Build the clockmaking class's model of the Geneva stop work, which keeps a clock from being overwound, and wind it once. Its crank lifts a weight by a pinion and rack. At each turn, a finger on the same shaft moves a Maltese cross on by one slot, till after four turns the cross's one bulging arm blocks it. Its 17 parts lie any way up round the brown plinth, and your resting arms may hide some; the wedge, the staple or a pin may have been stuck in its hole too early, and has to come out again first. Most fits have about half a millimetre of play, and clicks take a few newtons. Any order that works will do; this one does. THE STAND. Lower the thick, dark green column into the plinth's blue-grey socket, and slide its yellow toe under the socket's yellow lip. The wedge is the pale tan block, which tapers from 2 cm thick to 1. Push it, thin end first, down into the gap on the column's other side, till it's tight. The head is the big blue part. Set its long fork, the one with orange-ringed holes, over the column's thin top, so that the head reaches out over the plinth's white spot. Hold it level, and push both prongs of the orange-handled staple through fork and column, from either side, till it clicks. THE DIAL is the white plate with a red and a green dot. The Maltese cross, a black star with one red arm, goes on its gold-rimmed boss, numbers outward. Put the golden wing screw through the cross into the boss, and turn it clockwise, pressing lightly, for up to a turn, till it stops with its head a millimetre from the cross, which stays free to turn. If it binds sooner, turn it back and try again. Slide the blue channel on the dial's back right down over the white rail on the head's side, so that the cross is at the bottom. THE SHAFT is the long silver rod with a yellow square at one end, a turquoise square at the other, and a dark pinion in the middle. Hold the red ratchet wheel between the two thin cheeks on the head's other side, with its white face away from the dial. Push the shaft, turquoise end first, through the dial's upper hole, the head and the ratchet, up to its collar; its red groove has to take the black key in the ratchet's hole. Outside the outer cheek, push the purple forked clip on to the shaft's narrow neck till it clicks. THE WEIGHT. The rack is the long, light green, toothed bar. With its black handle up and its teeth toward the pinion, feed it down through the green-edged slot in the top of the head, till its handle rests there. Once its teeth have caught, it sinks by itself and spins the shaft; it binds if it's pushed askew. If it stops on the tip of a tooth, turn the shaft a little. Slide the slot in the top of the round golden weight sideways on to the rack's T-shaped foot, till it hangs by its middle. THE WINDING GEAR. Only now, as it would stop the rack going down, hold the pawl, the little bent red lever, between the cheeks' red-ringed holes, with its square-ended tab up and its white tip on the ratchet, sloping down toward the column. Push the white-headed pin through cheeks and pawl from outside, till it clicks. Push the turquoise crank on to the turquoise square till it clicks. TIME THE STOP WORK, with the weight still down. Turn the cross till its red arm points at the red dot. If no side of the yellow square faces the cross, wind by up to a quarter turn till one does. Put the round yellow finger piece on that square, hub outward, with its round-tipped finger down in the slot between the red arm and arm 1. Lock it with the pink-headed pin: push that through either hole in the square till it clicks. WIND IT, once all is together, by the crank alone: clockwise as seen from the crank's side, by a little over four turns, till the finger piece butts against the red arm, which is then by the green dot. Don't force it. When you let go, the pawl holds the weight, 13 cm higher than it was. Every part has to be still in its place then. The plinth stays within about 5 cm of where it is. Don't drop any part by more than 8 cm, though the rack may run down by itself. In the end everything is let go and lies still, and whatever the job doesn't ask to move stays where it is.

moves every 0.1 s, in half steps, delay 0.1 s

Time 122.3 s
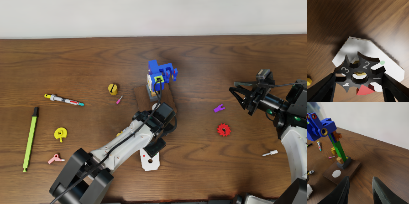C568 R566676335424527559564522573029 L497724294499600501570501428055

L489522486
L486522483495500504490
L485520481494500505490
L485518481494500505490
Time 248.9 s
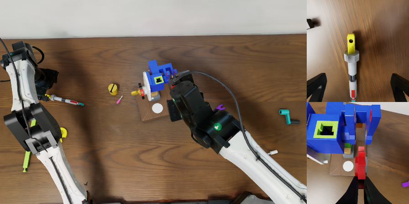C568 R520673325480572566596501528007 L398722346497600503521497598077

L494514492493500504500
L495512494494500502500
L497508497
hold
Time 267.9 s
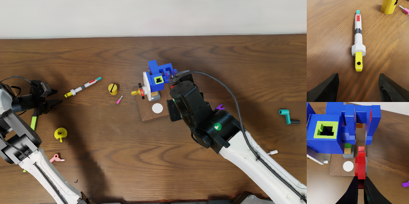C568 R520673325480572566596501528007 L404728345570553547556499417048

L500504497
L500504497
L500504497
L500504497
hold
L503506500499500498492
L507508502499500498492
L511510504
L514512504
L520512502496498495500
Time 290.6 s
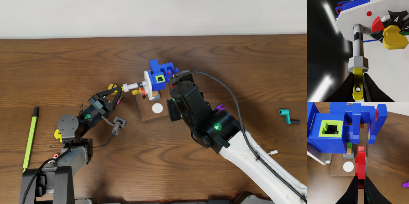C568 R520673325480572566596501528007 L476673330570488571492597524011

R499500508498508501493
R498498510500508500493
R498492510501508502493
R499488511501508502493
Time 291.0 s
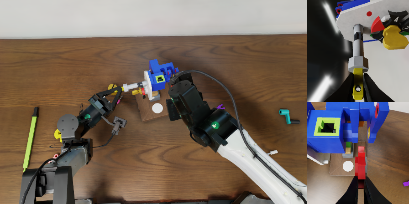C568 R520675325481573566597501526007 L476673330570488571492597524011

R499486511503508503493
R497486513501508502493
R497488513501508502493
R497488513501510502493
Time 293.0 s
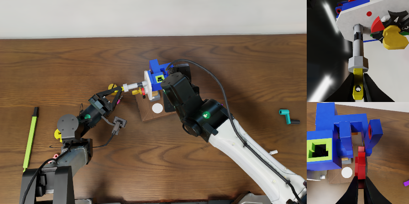C568 R519674331488573567599502515007 L476673330570488571492597524011

R492488506
R496488511503500500493
R497488513504496502493
R496488514504490502493
R497488515503488500493
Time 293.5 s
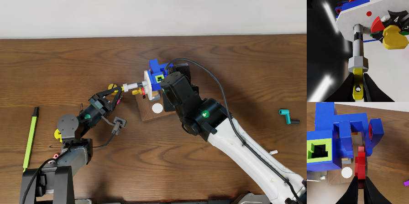C568 R519674331488574566599502516007 L476673330570488571492597524011

R497490515503488500493
R497488518504490502493
R498490517503492500493
R499492514502494499493
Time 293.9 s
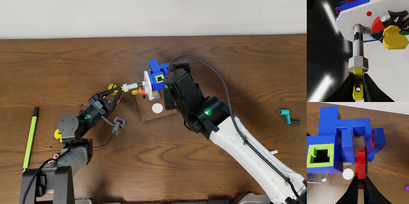C568 R518674333484573566598503521007 L476673330570488571492597524011

R499492514502494499493
R498492517503494500493
R498490520504494499493
R498490520504494499493
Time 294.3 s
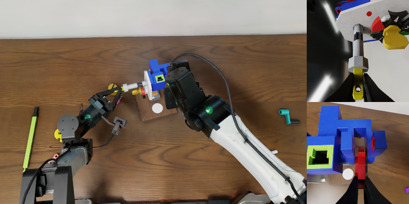C568 R518674333482574565597503523007 L476673330570488571492597524011

R498492520
R498490520
R498488520503496500493
R498488520503494500493
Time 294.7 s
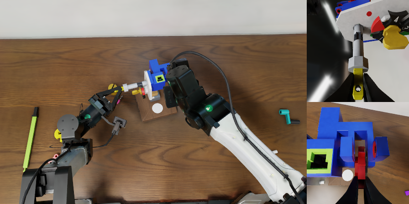C568 R518675335481574565597503525007 L476673330570488571492597524011

R496486521503494500493
R497486518
R499486514
R499488511
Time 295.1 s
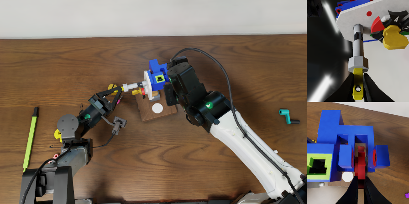C568 R518674336480574564596503527007 L476673330570488571492597524011

R499488511
R500490510
R501492507
R501496504
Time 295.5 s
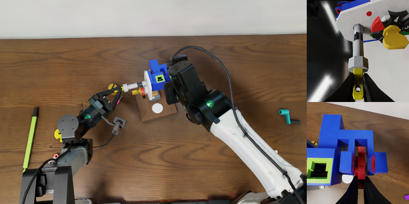C568 R517673337479573565596503528007 L476673330570488571492597524011

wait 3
L506500501
L510500502
L514500504
L515500506497500500490
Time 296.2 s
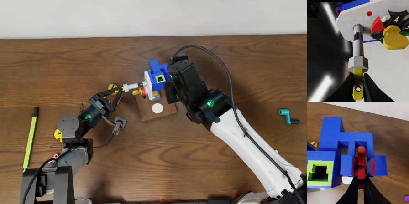C568 R518673338479573565596503528007 L476673330570488571492597524011

L514500507
L515500509
L516498510
L516498510
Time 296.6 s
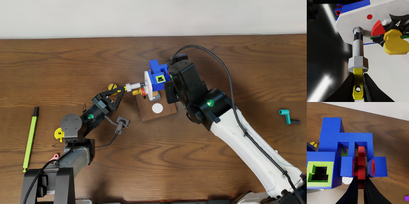C568 R518673338479573565596503528007 L478674330569489571492597523011

L517498512
L517498512499502498490
L513498510
L509498511
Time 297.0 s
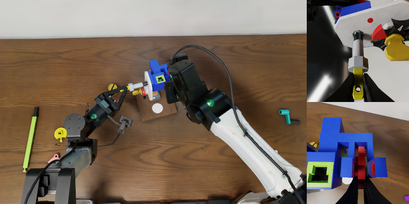C568 R518673338479573565596503528007 L480674331569489572492597523011

L508498509
L508498509
L508498509
L508498509
L506498508
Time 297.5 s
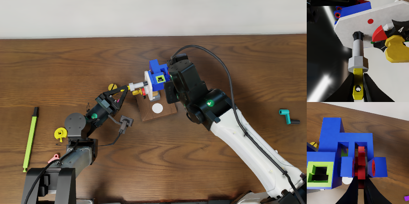C568 R518673338479573565596503528007 L481674331569489571493597522011

L502500506
hold
hold
hold
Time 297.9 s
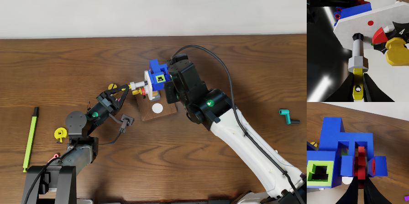C568 R518673338479573565596503528007 L481673332570489571493597522011

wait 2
L501500502
L505500503
L508500504
L511500504
L511500504
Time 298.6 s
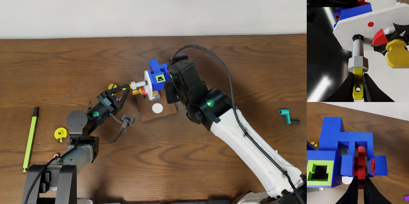C568 R518673338479573565596503528007 L482673332570489570493597522011

L511498504
L511498504
L511498504
L511498504
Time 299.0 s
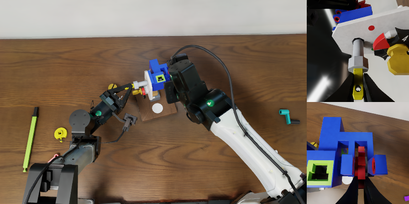C568 R518673338479573565596502528007 L484674333570489570494598521011

L512498505
L515498506
L518498506
L521498506
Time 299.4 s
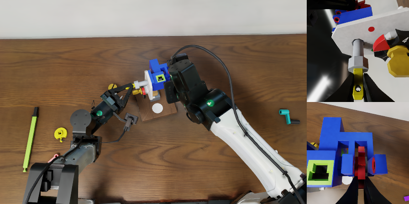C568 R518673338479573565596502528007 L484674333570489571494597521011

L523498507
L522498508
R496504495 L519500508
R499504498 L510500502
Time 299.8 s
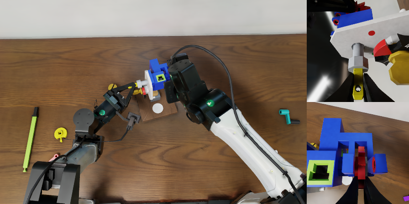C568 R518672338480573566596502527007 L486673334570489571494597522011

R499504498 L510500502
R499504498 L510500502
R499504498 L510498502
R499504498 L510500502
R499504498 L510500502
R499504498 L510500502
R499504498 L510500502
R499504498 L510500502
R499504498 L510500502
L510500502
R500502500 L508498504500498503490
R503502503496498501493 L508498504
R503502500 L508496504
L508498504
R499502498 L508498504
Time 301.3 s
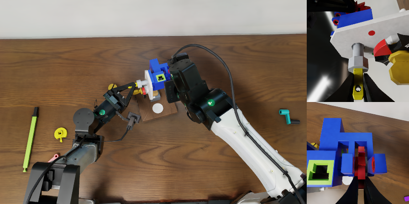C568 R518673338479573565596503528007 L486673334570489571493597521011

R497504497 L508498504
R500504500 L508498504
R503506503 L508498504
R501504504 L508498504
R502504506 L507498502
R502502506 L508498504
R501500507 L508498504
R502500506 L508498504
R501498504 L507498502
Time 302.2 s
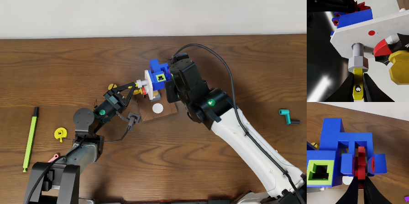C568 R518673338479573565596503528007 L486673334570489571493597522011

R500498503 L507498502
R497496500 L507498502
R497498500 L507498502
R497498497 L507498502
R497500497 L507498502
R497502497 L507498502
R497502497 L507498502
R497504497 L508498504
R500504500 L507498502
R501506502 L507498502
R501504504 L507498502
R499504506 L507498502
R499502506 L507498502
R499500506 L507498502
R501500504 L507498502
R501500504 L507498502
R498500501 L507498502
R497500500 L507498502
L507498502
L507498502
L507498502
L507498502
L507498502
L507498502
L507498502
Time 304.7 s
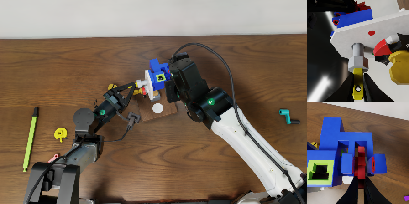C568 R518673338479574564596503528007 L486673334570489571493597522011

L507498502
L507498502
L507498502
L507498502
L507498502
L507498502
L510498502
L511498504
L511498504
L511498504
L511498504
L511498504
L511498504
L511498504
L511498504
L511498504
L511498504
L511498504
L511498504
L511498504
L511498504
R503500503 L509498505498498501490
R505500503 L508498504
R504500502495498497493 L508496504
R503498500489498496493 L508496504
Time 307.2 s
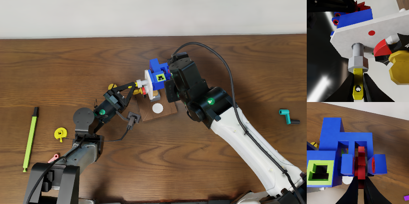C568 R518672338479574564596503528007 L486673334569490571493597521011

R504500502487498497493 L508498504
R504502502487500497493 L508498504
R504504502490500498493 L508498504
R504504505492500499493 L508498504
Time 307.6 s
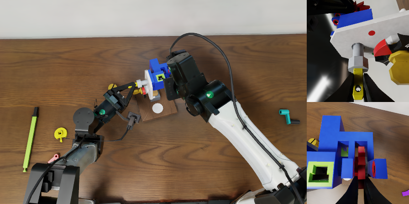C568 R518672338481578559596502528007 L486673334569490571493598521011

R504504507494500499493 L508498504
R504504507 L508498504
R501502504 L510498502
R500500503500500500493 L510498502
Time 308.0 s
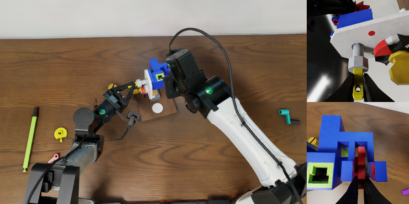C568 R518672339481580558596502528007 L486673334569490572493598521011

R501500502503500500493 L511500501
R501498502507500502493 L511500501
R500498497511500504493 L511500501
R504500492511498504493 L511500501
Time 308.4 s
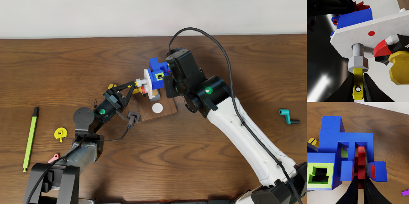C568 R517672340480578559596503528007 L486673335568490573493598521011

R507502489513500503493 L512500498
R508504488515500503493 L512500498
R510506487515500503493 L512500498
R510508487514502501493 L513500497
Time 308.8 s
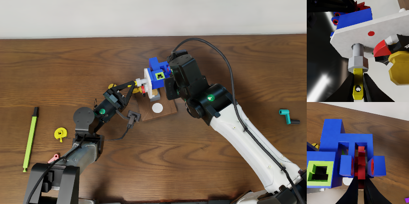C568 R517672340477573564596505529007 L486673335568490573493598521011

R508510488512502498493 L513500497
R508510488510502497493 L513502497
R508510491509502498493 L513502497
R506510492506500498493 L512502498
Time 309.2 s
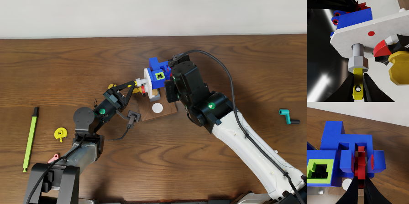C568 R517672339476568570596505528007 L486673335568490573493598521011

R509508495 L513502497
R510508500500502497493 L512502498
R510506500497502497493 L512500498
R507502499496502495493 L513500497
R506500498492500494493 L513500497
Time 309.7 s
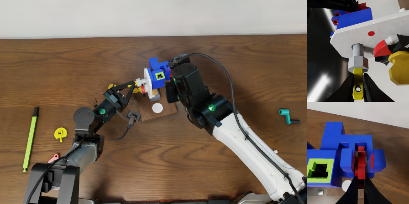C568 R517672339476567570596504529007 L486673335568490572493598521011

R505500496489500493493 L512500498
R505500496488500495493 L512502498
R505500496486500496493 L512500498
R503500497490500498493 L510500500
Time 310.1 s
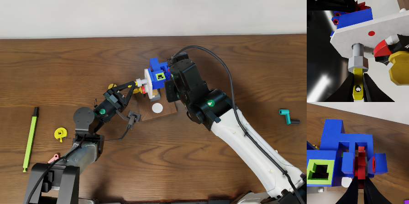C568 R518672339479572566596502529007 L486673334569490572493598521011

R504502499 L510500500
R506502501 L508500501
R504502499 L508500501
R504502499 L510500500
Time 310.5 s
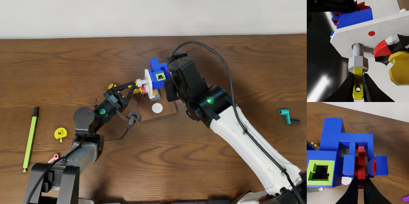C568 R518672339480573565596501529007 L486673334569490572493598521011

R504502499 L510500500
R504502499 L508500501
R504502499 L508500501
R504502499 L508500501
